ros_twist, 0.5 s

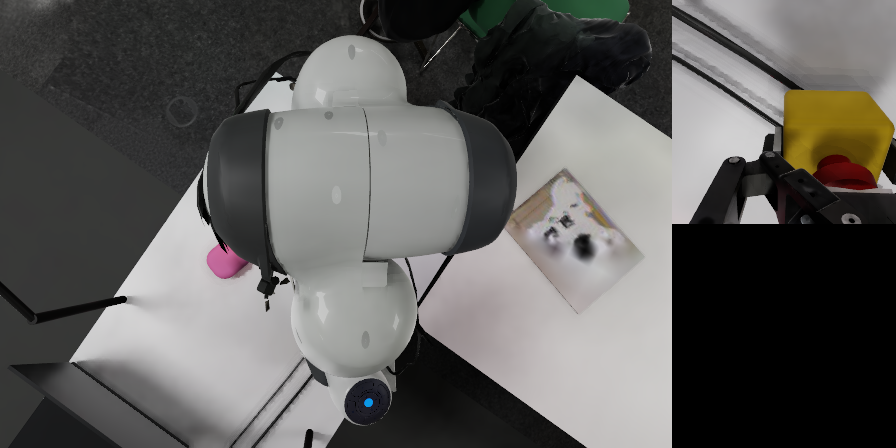R 198 -311 47, -15 -11 -98, 59 -81 0, 71. Camera 89 -130 954, -4 6 -100, 83 56 0

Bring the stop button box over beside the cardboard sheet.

twist: {linear: {x: 0.071, y: 0.108, z: 0.095}, angular: {x: 0.00, y: -0.01, z: 0.29}}
gripper: {position: 0.031}
